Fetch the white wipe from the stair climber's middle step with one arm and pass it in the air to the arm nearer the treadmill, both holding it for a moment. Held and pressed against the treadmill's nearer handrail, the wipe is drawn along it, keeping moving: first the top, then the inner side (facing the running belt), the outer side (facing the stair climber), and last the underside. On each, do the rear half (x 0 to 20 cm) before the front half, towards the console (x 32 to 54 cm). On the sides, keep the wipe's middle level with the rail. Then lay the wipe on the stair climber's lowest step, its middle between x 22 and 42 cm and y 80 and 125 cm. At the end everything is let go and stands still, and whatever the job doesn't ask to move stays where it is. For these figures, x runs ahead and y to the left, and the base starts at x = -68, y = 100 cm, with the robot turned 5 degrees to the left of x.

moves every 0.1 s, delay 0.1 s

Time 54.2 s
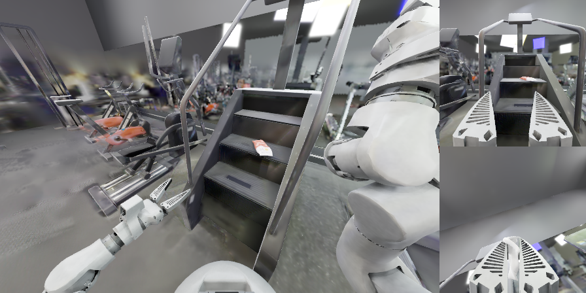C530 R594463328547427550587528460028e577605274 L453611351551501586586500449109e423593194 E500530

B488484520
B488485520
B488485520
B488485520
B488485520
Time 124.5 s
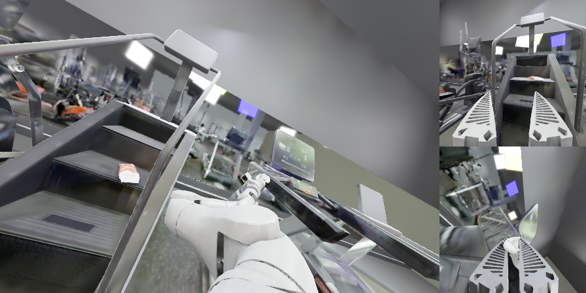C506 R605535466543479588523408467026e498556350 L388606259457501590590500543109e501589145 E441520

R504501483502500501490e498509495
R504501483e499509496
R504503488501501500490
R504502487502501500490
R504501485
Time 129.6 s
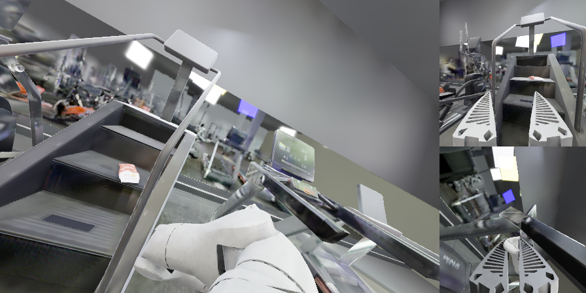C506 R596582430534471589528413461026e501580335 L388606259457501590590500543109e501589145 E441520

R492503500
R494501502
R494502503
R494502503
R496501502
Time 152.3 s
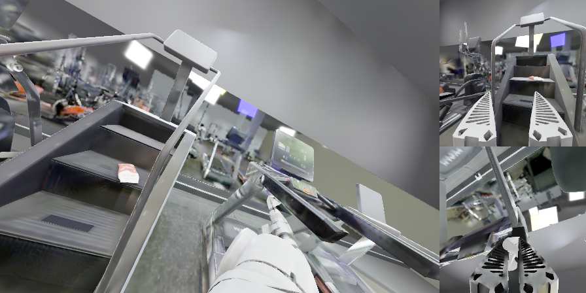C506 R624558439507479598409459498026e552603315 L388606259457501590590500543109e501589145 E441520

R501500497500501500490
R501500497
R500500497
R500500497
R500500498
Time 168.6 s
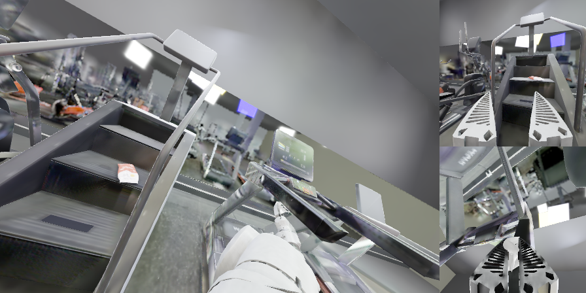C506 R628557423519480596409459509025e543605312 L388606259457501590590500543109e501589145 E441520

R493499516500496500490
R494499516499496499490
R494499516499496499490
R493499516500496500490
R494499512500497500490
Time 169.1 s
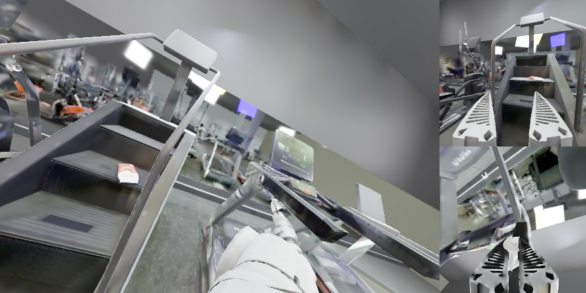C506 R626557430514480597409459505025e547604314 L388606259457501590590500543109e501589145 E441520

R495499511500497499490
R495500514500497499490
R495499516500497500490
R495500516500496500490
R495500516500496499490e512497503
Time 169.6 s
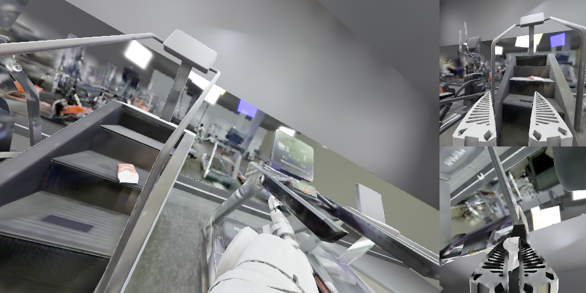C506 R624557437509480598409458500025e550602317 L388606259457501590590500543109e501589145 E441520

R495499516500497499490
R495499515500497500490
R496500511
R497499511500498500490
R495500514499497500490
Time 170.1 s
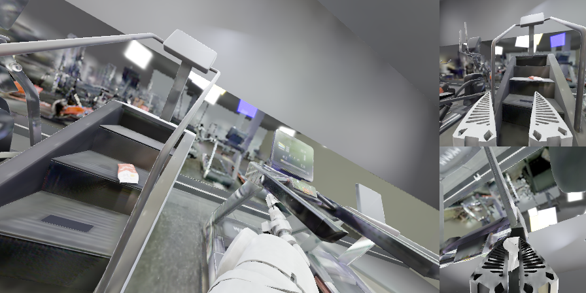C506 R623557443505480598409459496025e553601319 L388606259457501590590500543109e501589145 E441520

R495499516500497499490
R495500516500497499490
R495500515500497499490
R495500515
R496500516500497500490
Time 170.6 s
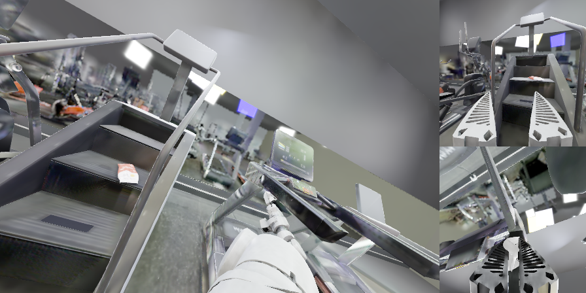C506 R621557450501480598409459493025e557598322 L388606259457501590590500543109e501589145 E441520

R497500512e509496503
R497500511
R496501513499498499490
R495500515499497500490
R496499516
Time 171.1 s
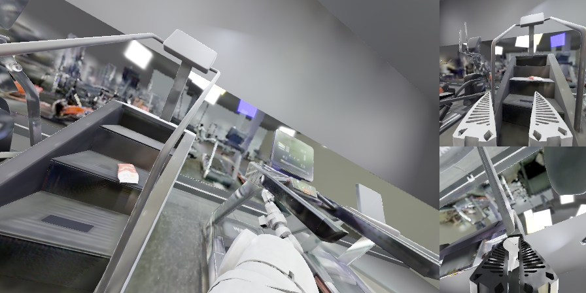C506 R620557457498480598409459490025e559596324 L388606259457501590590500543109e501589145 E441520

R495499516500497500490
R496500516
R496500515500498499490
R497500511
R497500509500498499490
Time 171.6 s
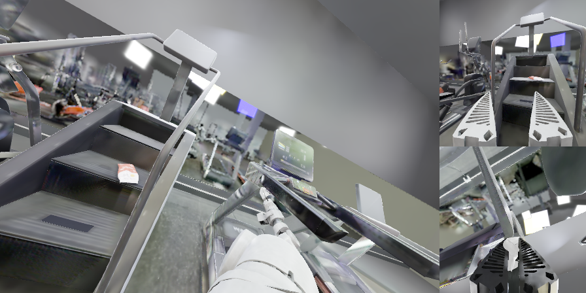C506 R618557464495480598410459487025e562593328 L388606259457501590590500543109e501589145 E441520

R497501509
R498500503
R500500495
R501501489499501500490
R502501485500502500490
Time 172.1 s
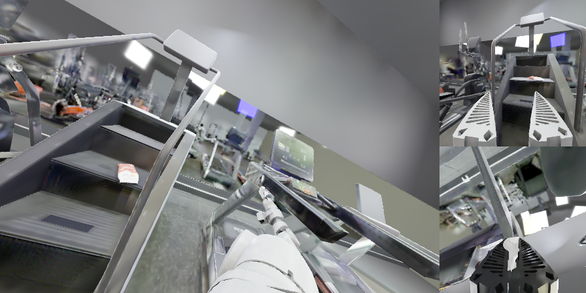C506 R617557465493480598410459486025e563592328 L388606259457501590590500543109e501589145 E441520

R503500484500502500490
R504501485500502501490
R504501486
R504501487500502501490
R503501489
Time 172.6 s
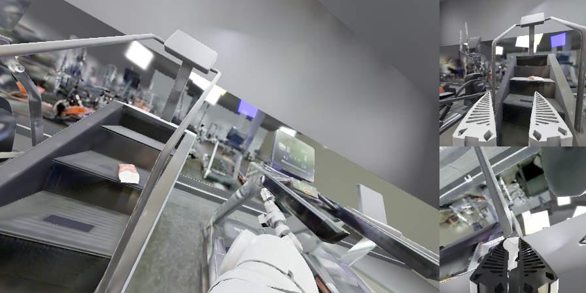C506 R619557458496480598409460488025e561595325 L388606259457501590590500543109e501589145 E441520

R503501490500502501490
R503501490
R503501491
R503501492500502501490
R503501492
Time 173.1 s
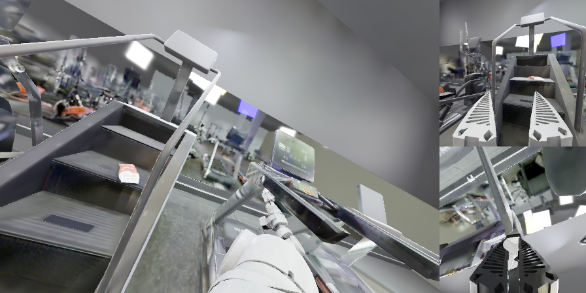C506 R619557453498480598409460490025e559597322 L388606259457501590590500543109e501589145 E441520

R503501493
R503501494
R502501494
R502501494500501500490
R502501495
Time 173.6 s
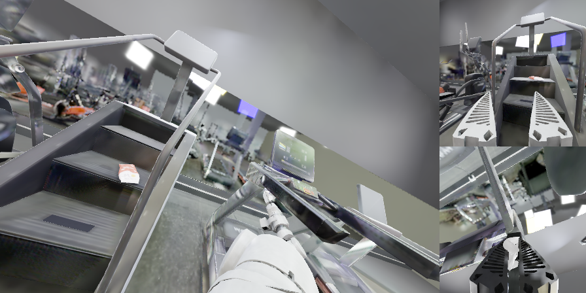C506 R620557451500480598409460492025e558598321 L388606259457501590590500543109e501589145 E441520

R502501495
R502501496
R502501496
R502501496500501501490
R502501496
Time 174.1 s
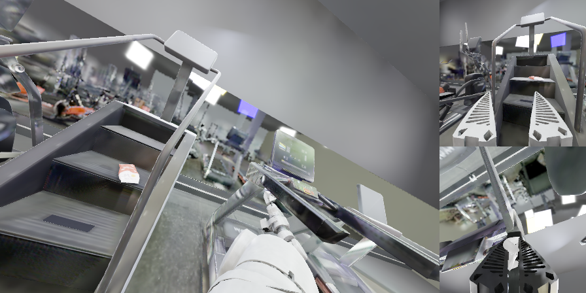C506 R620557449500480598409460492025e558599320 L388606259457501590590500543109e501589145 E441520

R502501496
R502501496
R502501496
R502501496
R502501496
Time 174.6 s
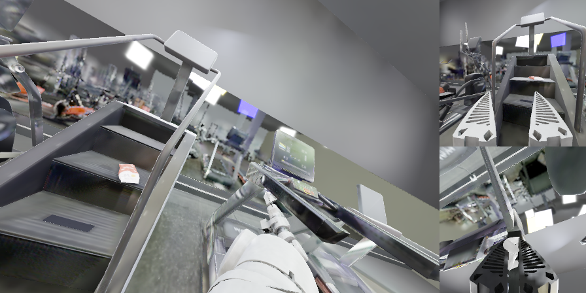C506 R621557448501480598409460493025e557600319 L388606259457501590590500543109e501589145 E441520

R501501496500501501490
R501501496
R501501498
R501501499
hold
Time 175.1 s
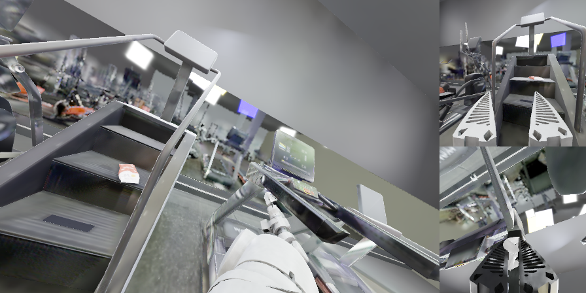C506 R621557446502480598409459493025e556600319 L388606259457501590590500543109e501589145 E441520

R501501499
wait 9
R491504503500498501490e499501499
R465512512500491504490e495503497
R428525521500482509490e491505494
R395538522500474515490e486508489
R374548515499470521490e482510484
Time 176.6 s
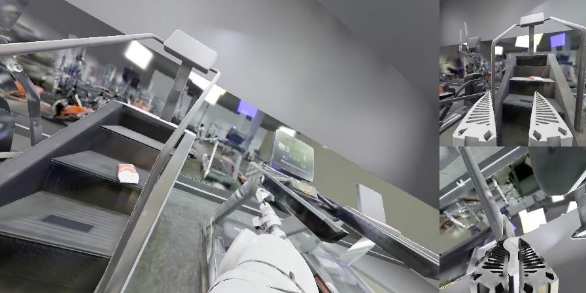C506 R601561452487477597416451478025e553601317 L388606259457501590590500543109e501589145 E441520

R364553502498468526490e479511480
R363553487496467530490e478511477
R371551474494469534490e477510475
R383548464492472537490e476509472
R401548458490477538490e476507470
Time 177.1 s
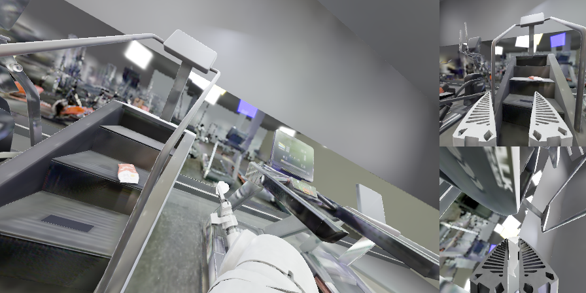C506 R534581448452461579475420446025e542606308 L388606259457501590590500543109e501589145 E441520

R421547457488482537490e477505470
R437547459487486534490e480503471
R451545464486489529490e483501474
R464542469487493523490e486500478
R474534475490496517490e490500482
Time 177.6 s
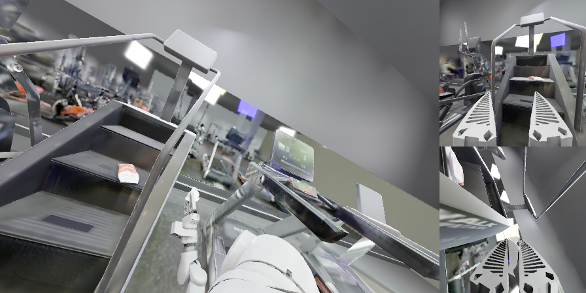C506 R499600429460448575540416463025e531608295 L388606259457501590590500543109e501589145 E441520

R484524484493497510490e495500488
R494513492496499503490e499500495
R497506496
R497504497
R497504497
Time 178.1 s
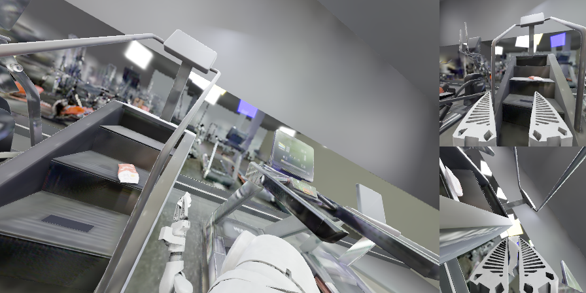C506 R494607425465449578551419471025e529608290 L388606259457501590590500543109e501589145 E441520

R497504497
R497504497
R498503498
R498502499
R498501499
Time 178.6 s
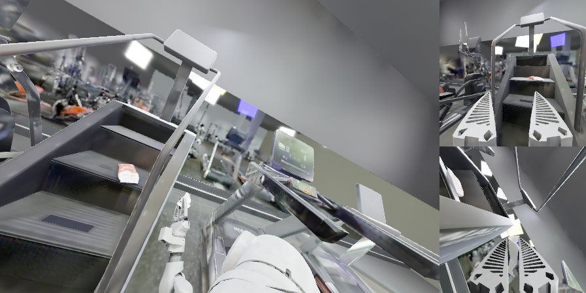C506 R494607424465449578551419471025e529608290 L388606259457501590590500543109e501589145 E441520

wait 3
R495498502500498500490e501500504
R480492507500495501490e500500509
R458481514500491501490e499499516
R438470519500487501490e497498523
R422463519499484500490e496496529
R408460513499481498490e497495533
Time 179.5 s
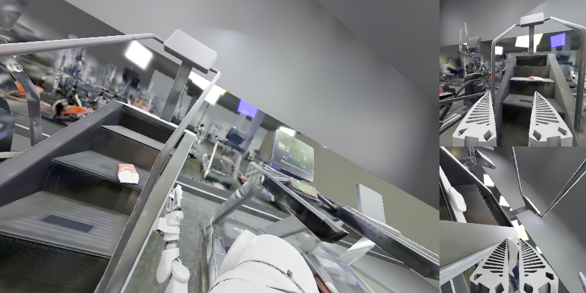C506 R473601428453451573556419481025e529607296 L388606259457501590590500543109e501589145 E441520

R397460503499478495490e498493537
R394467493499476491490e499490540
R395478481498475487490e500488542
R403492470498475483490e503486541
R416509463498476480490e505484541
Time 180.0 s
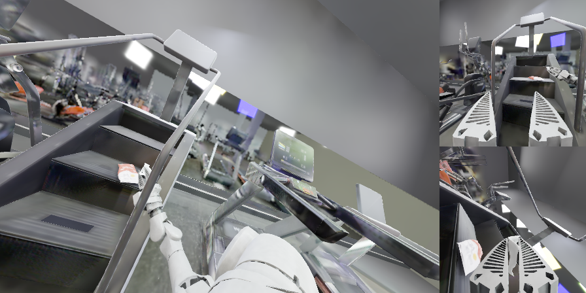C506 R418591421419465548544411509025e529603313 L388606259457501590590500543109e501589145 E441520

R433526462498478477490e507482540
R453540465498481475490e509481538
R473548471499484475490e510481534
R490552479499487475490e511481531
R503549487499490477490e511482526
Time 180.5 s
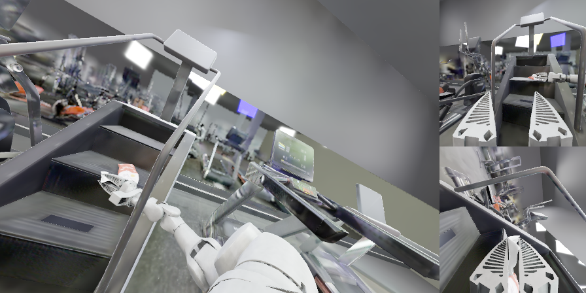C506 R391613399401507515497403524025e533596329 L388606259457501590590500543109e501589145 E441520

R511541494499493481490e510484521
R513531499499496486490e508488515
R509516503500498492490e505492509
R504503504e502496505
R500496504
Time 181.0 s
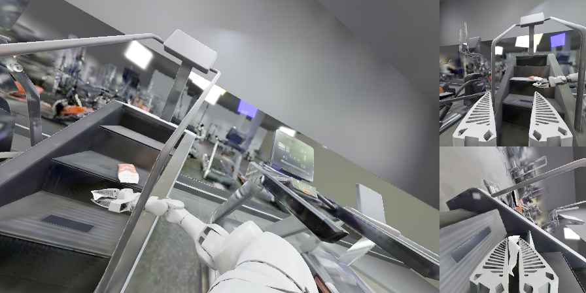C506 R395632395406533504469408525025e537590337 L388606259457501590590500543109e501589145 E441520

R499495502
R499496501
R499496501
R499496501
R499496501
R499497501
R499498500
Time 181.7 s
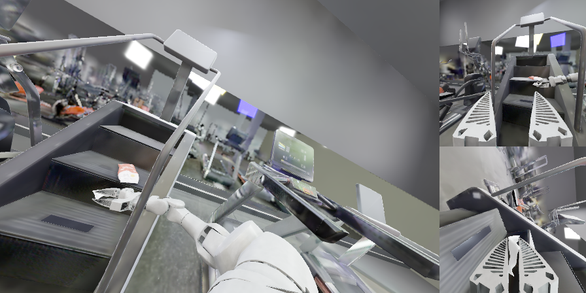C506 R395632395406533505469408525025e537590338 L388606259457501590590500543109e501589145 E441520

hold
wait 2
R498506500500500498490e498500500
R493522501498501492490e491497503
R489542503497503484490e482493506
R491552507497504477490e474489509
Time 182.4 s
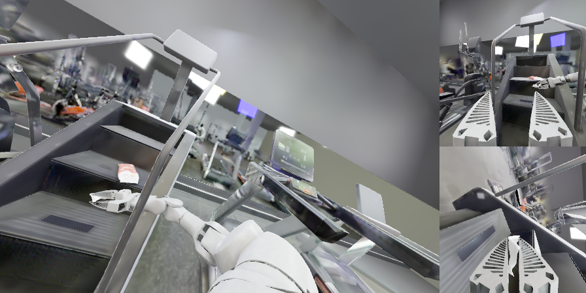C506 R394639394409541504462412527025e534589339 L388606259457501590590500543109e501589145 E441520

R499555510496505473490e469485512
R510550514496506471490e467481513
R521540518497507471490e469478514
R526526519498507474490e474478513
R526513519499507480490e480482510
